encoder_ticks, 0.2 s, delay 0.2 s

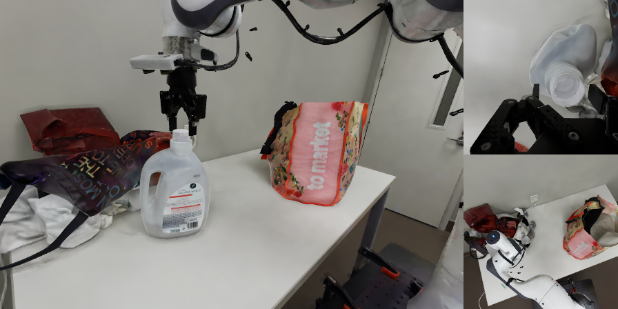R joints 13 20 20 -87 -8 103 105, 569 321 302, -3 -1 -100, 95 31 -3, 69. Camera 35 579 440, 74 -60 -32, -61 -79 7
2193,2276,2279,1064,1959,3225,3245,69

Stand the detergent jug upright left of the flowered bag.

2188,2267,2279,1034,1960,3262,3248,69
